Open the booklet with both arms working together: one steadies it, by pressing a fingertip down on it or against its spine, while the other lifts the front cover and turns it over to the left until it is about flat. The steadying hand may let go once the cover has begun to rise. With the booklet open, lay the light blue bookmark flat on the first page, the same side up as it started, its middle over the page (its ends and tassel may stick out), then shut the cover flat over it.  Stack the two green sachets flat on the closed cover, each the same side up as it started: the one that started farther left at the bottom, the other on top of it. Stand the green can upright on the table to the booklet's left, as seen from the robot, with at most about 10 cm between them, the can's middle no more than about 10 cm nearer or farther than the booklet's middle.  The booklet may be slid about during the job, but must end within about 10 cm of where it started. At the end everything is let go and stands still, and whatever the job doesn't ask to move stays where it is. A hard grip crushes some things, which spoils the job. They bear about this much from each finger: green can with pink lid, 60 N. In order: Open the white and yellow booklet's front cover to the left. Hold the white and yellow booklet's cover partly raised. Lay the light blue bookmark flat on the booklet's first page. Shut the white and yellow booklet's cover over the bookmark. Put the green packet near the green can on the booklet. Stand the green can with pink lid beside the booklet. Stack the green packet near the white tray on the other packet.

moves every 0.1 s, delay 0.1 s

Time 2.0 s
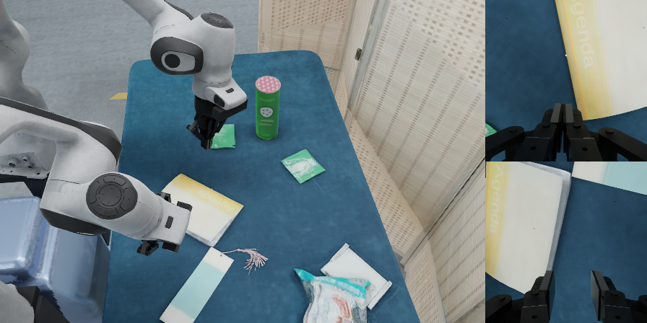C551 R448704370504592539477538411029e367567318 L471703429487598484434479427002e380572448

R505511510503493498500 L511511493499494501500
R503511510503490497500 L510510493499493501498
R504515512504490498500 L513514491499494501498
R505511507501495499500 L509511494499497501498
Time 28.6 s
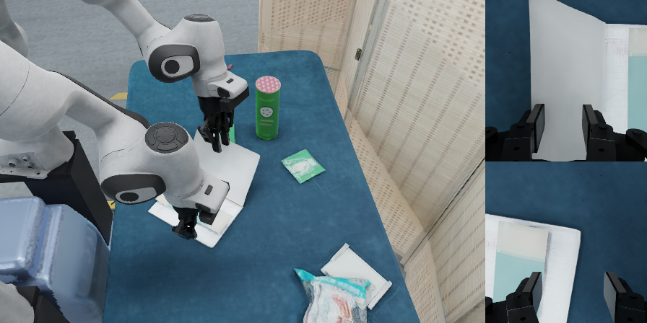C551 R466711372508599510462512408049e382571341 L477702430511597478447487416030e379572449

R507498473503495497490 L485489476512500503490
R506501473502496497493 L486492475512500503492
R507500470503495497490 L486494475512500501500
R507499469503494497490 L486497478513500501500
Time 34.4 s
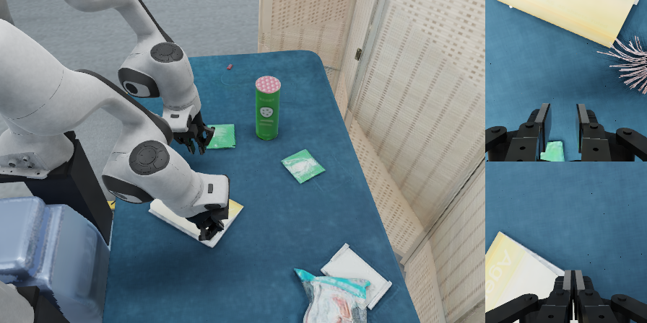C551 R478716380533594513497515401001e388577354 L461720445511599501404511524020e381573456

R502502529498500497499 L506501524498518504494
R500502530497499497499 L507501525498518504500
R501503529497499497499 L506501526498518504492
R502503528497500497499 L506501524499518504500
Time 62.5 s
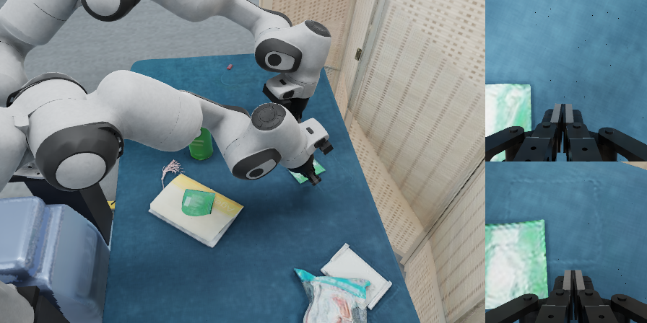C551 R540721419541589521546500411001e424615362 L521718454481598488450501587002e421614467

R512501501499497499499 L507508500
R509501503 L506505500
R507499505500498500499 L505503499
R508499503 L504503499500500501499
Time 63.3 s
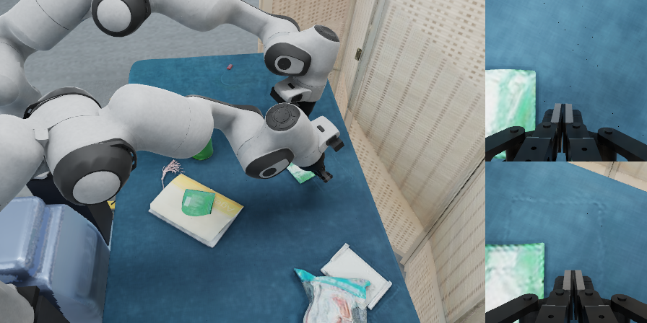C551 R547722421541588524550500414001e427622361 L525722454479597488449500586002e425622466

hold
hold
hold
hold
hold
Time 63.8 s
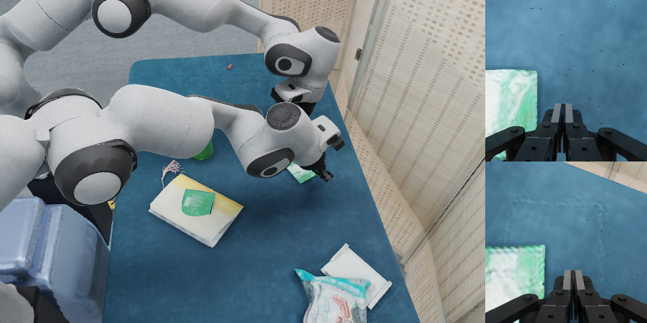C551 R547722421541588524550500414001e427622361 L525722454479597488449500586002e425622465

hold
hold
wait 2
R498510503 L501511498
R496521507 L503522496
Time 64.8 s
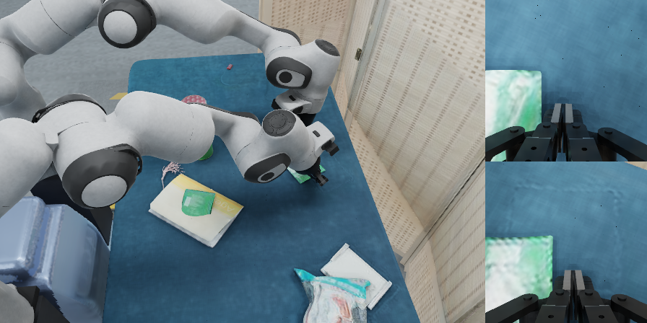C551 R546729423541588523550500414001e428627363 L527729452479597488449500586002e427628464

R499505503 L501505498
R500505503 L503505498
R500503504 L504503497
R499502506 L504502496
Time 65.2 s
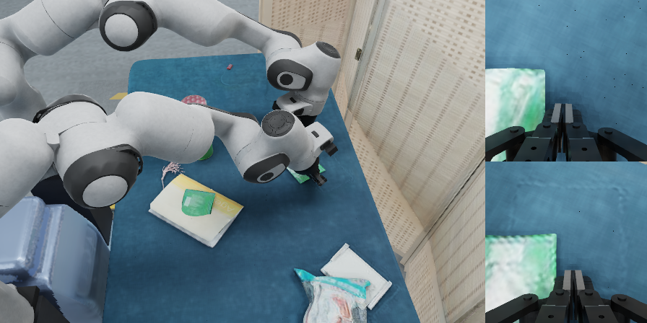C551 R545730424540589523551500414001e428628364 L527731451479597488449500586002e427629463

R497501508 L504502493
R497501508 L505502493
R499492505 L503493495
R499484505 L503485496
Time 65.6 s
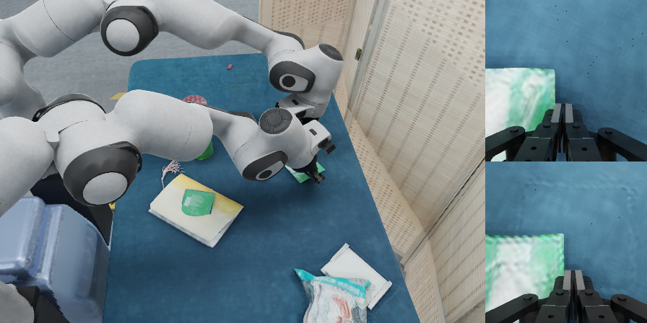C551 R544730426541588523550499414001e427627364 L528731449479597488449499586002e428631462

R498477505 L502478496
R497477504 L500477495
R497489504 L500489495
R497498504 L500498495
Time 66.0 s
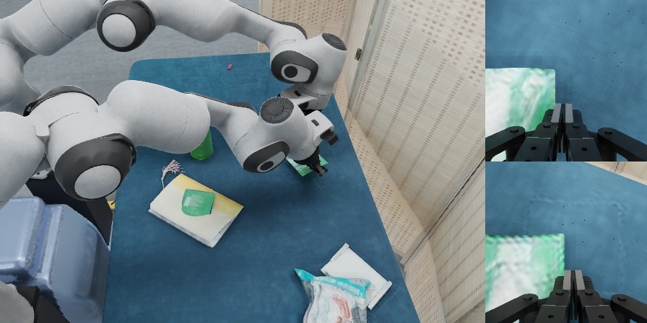C551 R544721426541588523550499414001e426623364 L529722449479597489449499586002e427628461

R497503505 L501503496
R499501505 L502501496
R499500506 L502500497
R498500506 L501500497
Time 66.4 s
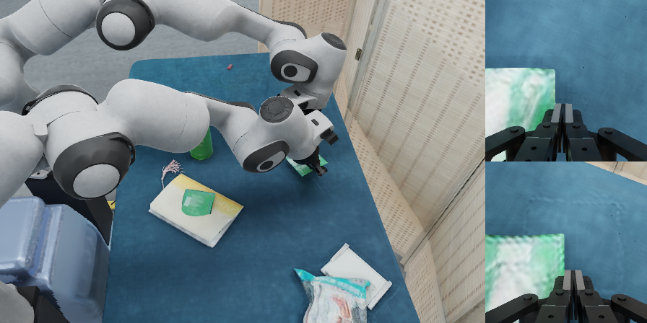C551 R544722426541588523550499414001e425621364 L528723449479597488449500586002e426625462

R498501506 L501500497
R498501506 L501500497
R498501506 L501500497
R498501506 L501500497
R498501506 L501500497
R498501506 L501500497
R498501506 L501500497
R498501506 L501500497
R485497500 L488496491
R472493493 L475492485
R474493495 L477491486
R473493495 L478492487
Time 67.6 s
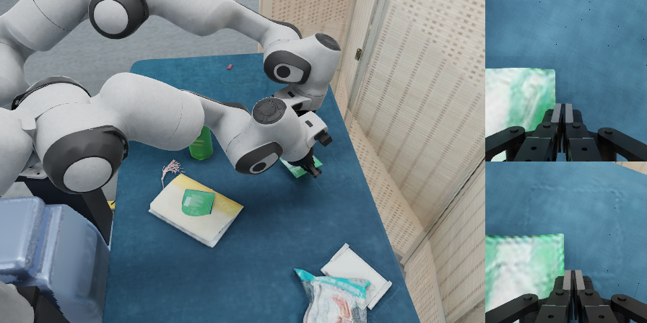C551 R537720422541588523550499413001e423614362 L521720446479597489449499586002e423618463

R472496494 L477496486498501500499
R470496492501501500499 L475496485
R469495492501506500499 L478494487499505499499
R469498492500510500499 L481497489500510499499
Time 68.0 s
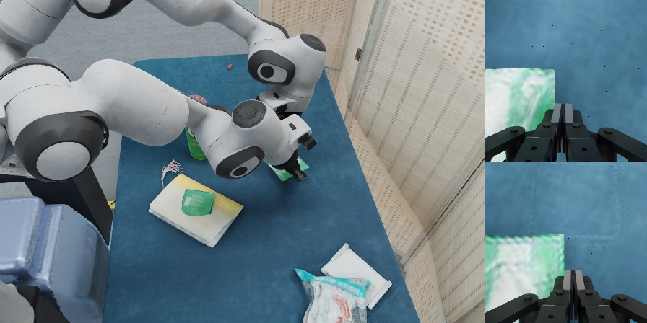C551 R528718418541588522547500412001e417605362 L513718442478597488452500588002e418607464

R466500490500511500499 L478500488500511499499
R465499491501511500499 L478499487500511499499
R466498491501511500499 L479498487499511499499
R467499491500511499499 L479500487499511500499
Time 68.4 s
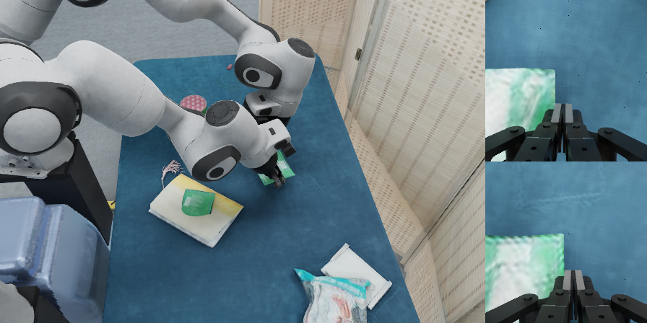C551 R515718412544589514531500405001e408597366 L504718438477597492468500595002e415601463

R466499492500511499499 L478500487499511500499
R466499492500511499499 L478500487499512500499
R467498492501510499499 L478499486500511500499
R468498492501511499499 L479498486500511499499
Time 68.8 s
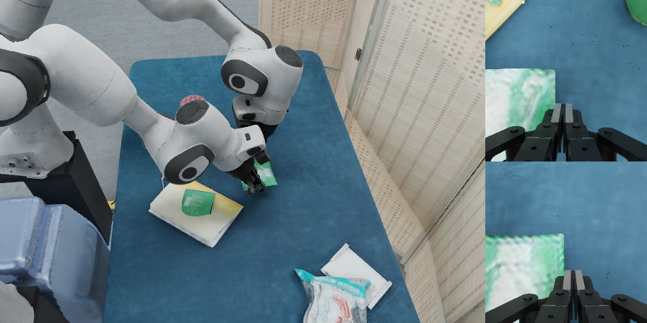C551 R501718406546588506516499401001e396592372 L495719434476597496484500599002e411596462

R467498492501512500499 L478499485499511499499
R468498493500511500499 L478500486499511500499
R468498494500510499499 L477500486499511500499
R468497493500511499499 L478499484500512500499
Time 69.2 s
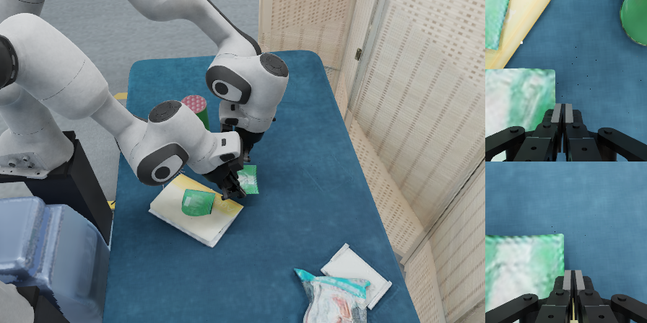C551 R489719401546589498499499400001e384590376 L487719429476597500501500600002e407591460

R469497493500510499499 L478499485500511500499
R469497495501511499499 L477499486500511500499
R470497494501512499499 L478499484499511500499
R470497494500510499499 L477500485499511500499
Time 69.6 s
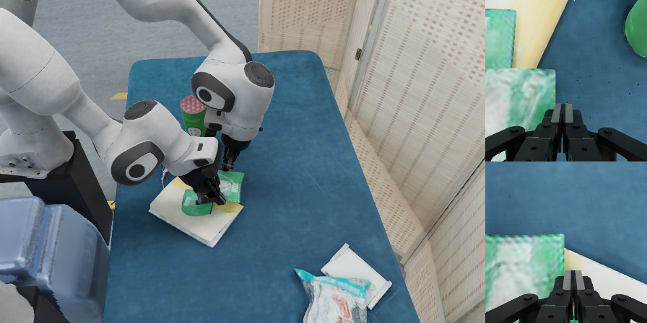C551 R475719396545589490481499402001e371588380 L478718424476597504518500598002e403587458

R471497495500510499499 L477500485500511500499
R470497494501511499499 L477500484500511500499
R472497495501511499499 L477500485500510500499
R472500496501510498499 L477504485500511500499
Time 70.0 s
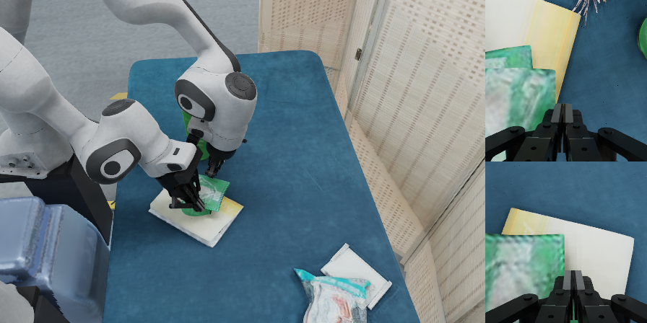C551 R461719391543589483466499406001e358588381 L469718418477597508533500594002e400584455

R474503496500510498499 L478508486499511500499
R483502499500506499499 L484507489500507501499
R497505504 L493509496
R507509507 L500512500
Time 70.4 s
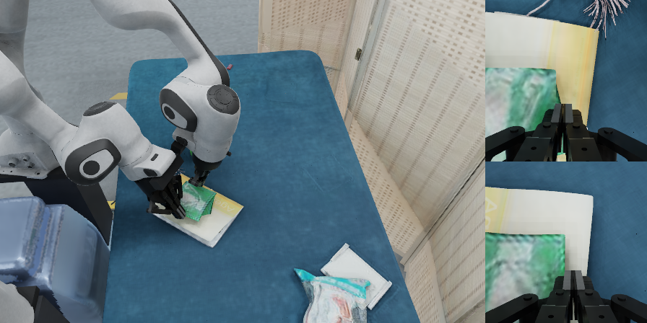C551 R453721389542588478457498410001e350589382 L464721415478597510543500590002e399583454

R506511505 L498515499
R505507505 L497511499
R503500504 L499504503
R502498501 L501501506
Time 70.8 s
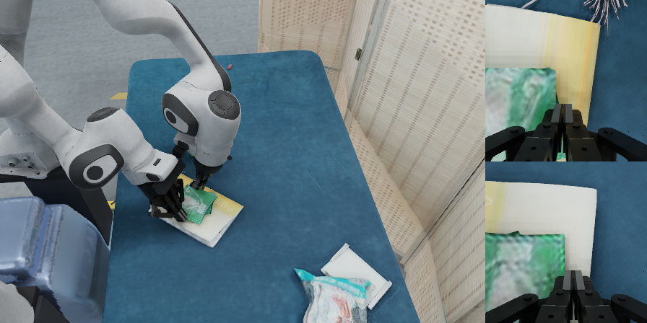C551 R453725389541588478457498410001e353590383 L464725415478597510543501590002e401585454

R500495496 L502499508
R498494493 L503497511
R496486490 L504488514
R496480490 L504481516
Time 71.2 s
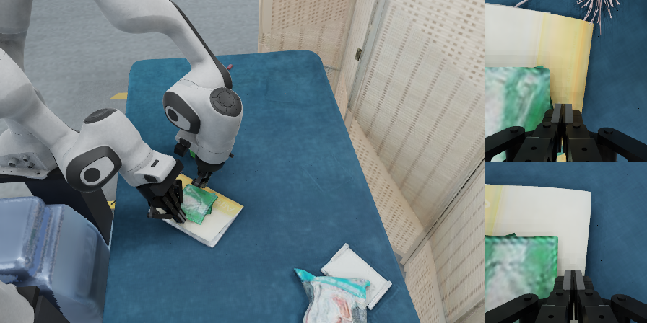C551 R453723387542588479457499410001e352589382 L465723417478597509542501591002e400584455

R497485493 L501485511
R498494497 L498495506
R503500499 L497503502
R503499500 L499502504
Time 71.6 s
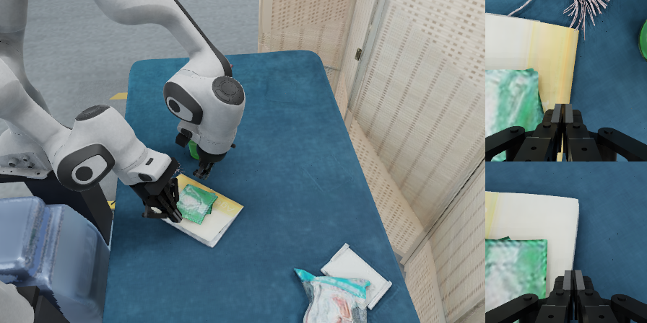C551 R451719385542589480457499410001e349586378 L466719419478597509543501590002e398583455

R503499500 L500500504
R502499501 L499500505
L499500504
L500500502
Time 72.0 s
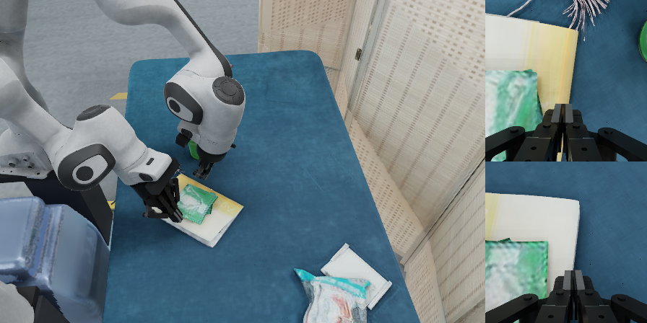C551 R452719385542588479457499410001e349586379 L466719420478597510543501590002e398583455

hold
hold
hold
R506487488502500504514 L502486502500500500514
R511474476504500508507 L504472504500500500507
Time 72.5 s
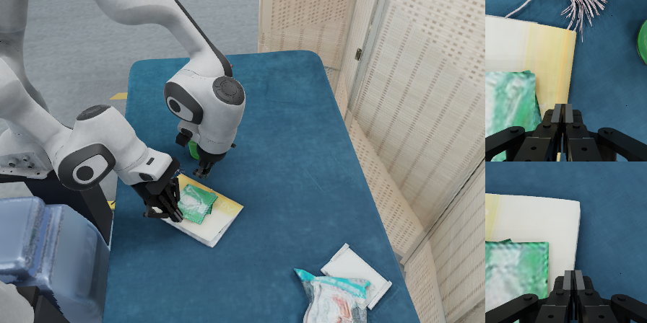C551 R453718384542588479457499410004e351583375 L466718420478597510543500590004e396581455

R513467467506500512517 L505462504500500500517
R512469468506500513509 L505464503499500500509
R512476472504500511530 L505473500499500501531
R511480475504500510522 L505476501499500501522
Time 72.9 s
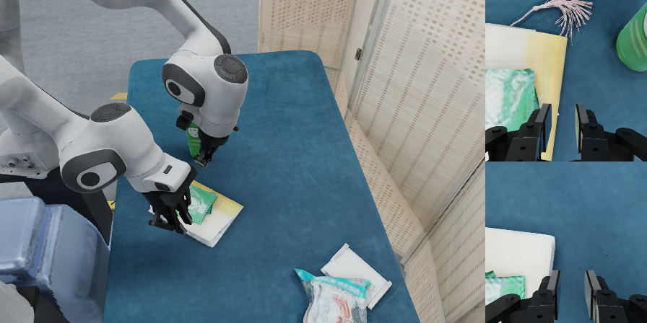C551 R459705370527595486457499410022e358574360 L469704422478597510543500590022e390577453

R507490485503499506521 L503486500500500501521
R506491486503499506535 L502487499499500500535
R505492487503500506526 L503488499499500500527
R508489483503500507519 L504484500499499500519
